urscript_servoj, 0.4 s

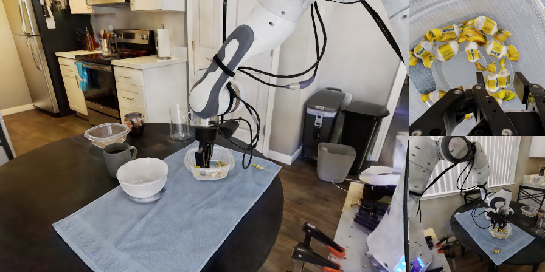R joints -12 31 6 -119 5 147 -27, 567 -39 28, -4 12 -99, -29 95 13, 39. Camera 130 571 502, 53 -74 -41, -82 -58 -1
servoj([-0.2140, 0.5451, 0.1130, -2.0800, 0.0825, 2.5570, -0.4681])
rq_move(142)

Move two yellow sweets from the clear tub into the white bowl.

servoj([-0.2137, 0.5701, 0.1138, -2.0688, 0.0833, 2.5721, -0.4700])
rq_move(254)
